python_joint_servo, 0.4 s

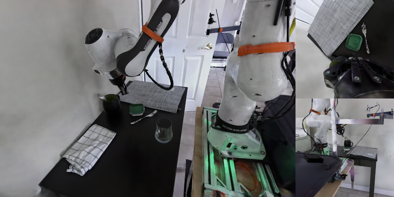R joints 7 4 -2 -135 -37 131 -6, 493 -51 184, 0 -46 -89, -59 71 -37, 0. Camera 177 513 572, 27 -78 -56, -95 -31 -3
arm.servo_j([0.119, 0.062, -0.043, -2.357, -0.642, 2.287, -0.101])
arm.gripper.move(0.000)

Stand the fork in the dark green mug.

arm.servo_j([0.063, 0.108, -0.056, -2.448, -0.426, 2.465, -0.430])
arm.gripper.move(0.026)
